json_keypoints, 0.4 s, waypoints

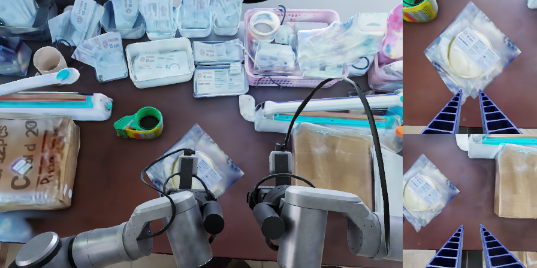R 363 -143 199, 43 1 -90, 2 -100 0, 30. L 367 44 128, 43 0 -90, 1 -100 0, 30. Camera 194 12 1028, 35 1 -94, 4 -100 0
{"right": {"points": [311.8, -144.5, 307.3, 362.5, -118.7, 198.8, 363.5, -168.2, 198.8]}, "left": {"points": [315.2, 44.0, 236.7, 367.3, 19.3, 128.5, 366.8, 68.9, 128.3]}}

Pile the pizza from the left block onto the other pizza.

{"done": true}
